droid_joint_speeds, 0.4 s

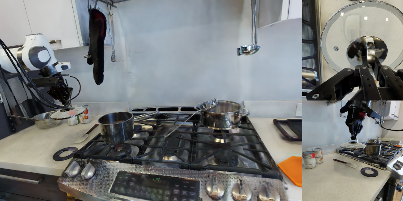R joints 17 -16 18 -130 2 131 6, 318 -439 222, 11 -24 -96, 89 45 -1, 14. Camera -593 -25 438, 61 -74 -26, -79 -61 -10

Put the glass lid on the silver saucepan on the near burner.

[-0.15, -0.13, -0.34, -0.11, 0.01, -0.02, -0.34, 1.00]
